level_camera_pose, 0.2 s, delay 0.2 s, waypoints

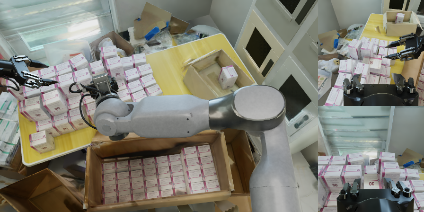R -210 750 499, -31 56 77, 93 0 37, 49. L -348 663 460, 55 74 38, 57 0 -82, 72. Camera 997, 0 89 46, 100 0 0
R447687375469556577593500537049 L413666365555574538557500418072

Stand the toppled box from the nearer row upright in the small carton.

R448688375470556577593500537048
